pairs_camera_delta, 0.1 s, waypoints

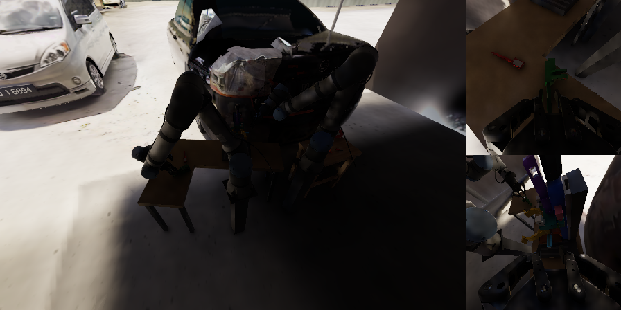R 135 -208 1193, -59 71 38, 3 -45 89, 42. L -386 109 1156, 41 40 82, 59 57 -57, 29. Camera 1448, 0 -70 -71

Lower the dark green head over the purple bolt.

R: position x=+0 y=+0 z=+0 rotation rx=-0.4 ry=-0.3 rz=-0.3 grip=+1 | L: position x=+5 y=+4 z=+8 rotation rx=-0.1 ry=+0.1 rz=-0.1 grip=+1
